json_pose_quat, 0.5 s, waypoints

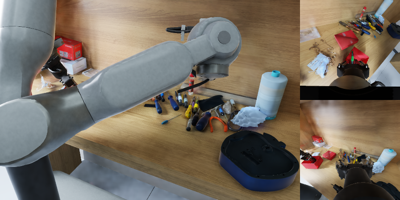R 292 -436 209, 74 34 -58, 41 -91 -2, 89. L 250 -39 35, 22 -46 -86, -57 -78 27, 21. Camera -392 -636 541, 77 38 -51, 44 -90 0
{"right": {"position": [0.292, -0.436, 0.209], "rotation": [0.103, -0.869, -0.184, -0.447], "gripper": 0.089}, "left": {"position": [0.250, -0.039, 0.035], "rotation": [0.198, 0.925, -0.269, 0.179], "gripper": 0.021}}

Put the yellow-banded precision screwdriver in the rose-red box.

{"left": {"position": [0.245, -0.031, 0.064], "rotation": [0.197, 0.925, -0.271, 0.180], "gripper": 0.020}}
